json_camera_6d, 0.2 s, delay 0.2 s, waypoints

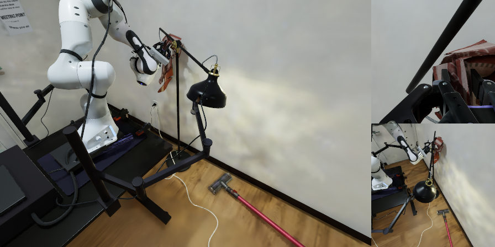R -127 -550 1300, 45 -85 26, 75 53 41, 32. Camera 710, 0 -76 -65
{"arm": {"position": [-0.127, -0.550, 1.300], "rotation": [0.488, -0.012, -0.873, 0.746, 0.525, 0.409], "gripper": 0.032}}

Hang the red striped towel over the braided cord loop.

{"arm": {"position": [-0.121, -0.554, 1.304], "rotation": [0.489, -0.019, -0.872, 0.754, 0.512, 0.412], "gripper": 0.000}}
